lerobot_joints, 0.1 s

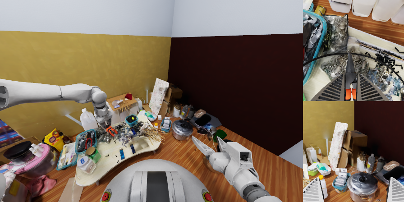R joints -128 4 8 -164 5 -16 6, 336 -262 271, 94 -1 -34, -1 -100 1, 119. L joints -53 64 127 -98 -167 3 62, 534 379 135, 16 15 -98, 75 -66 2, 21. Base. Camera 36 24 706, 84 0 -55, 0 -100 0
{"right_j1.pos": -128.1, "right_j2.pos": 3.9, "right_j3.pos": 8.2, "right_j4.pos": -163.9, "right_j5.pos": 4.9, "right_j6.pos": -15.8, "right_j7.pos": 5.8, "right_grip.pos": 99, "left_j1.pos": -53.2, "left_j2.pos": 63.7, "left_j3.pos": 127.1, "left_j4.pos": -98.2, "left_j5.pos": -167.1, "left_j6.pos": 2.5, "left_j7.pos": 61.6, "left_grip.pos": 17, "forward.pos": 0.0, "left.pos": 0.0, "turn_left.pos": 0.0}

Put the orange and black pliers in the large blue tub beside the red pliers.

{"right_j1.pos": -128.1, "right_j2.pos": 3.9, "right_j3.pos": 8.2, "right_j4.pos": -163.9, "right_j5.pos": 4.9, "right_j6.pos": -15.8, "right_j7.pos": 5.8, "right_grip.pos": 99, "left_j1.pos": -54.4, "left_j2.pos": 65.8, "left_j3.pos": 127.5, "left_j4.pos": -95.1, "left_j5.pos": -165.2, "left_j6.pos": 9.7, "left_j7.pos": 60.6, "left_grip.pos": 7, "forward.pos": 0.0, "left.pos": 0.0, "turn_left.pos": 0.0}
